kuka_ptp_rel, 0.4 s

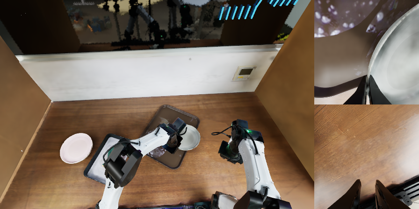R joints -19 71 59 -75 2 17, 194 -318 151, 5 -5 -100, -57 -82 1, 19. L joints -47 118 89 -44 6 -93, 305 -96 65, 12 -28 -95, 71 -65 28, 4. Camera -69 26 889, 65 -3 -76, -6 -100 -1

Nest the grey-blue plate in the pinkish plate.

R: GRIP(19.6)
L: PTP_REL {A1 5.86, A2 -8.57, A3 -9.89, A4 0.73, A5 1.66, A6 5.91}
L: GRIP(0.0)
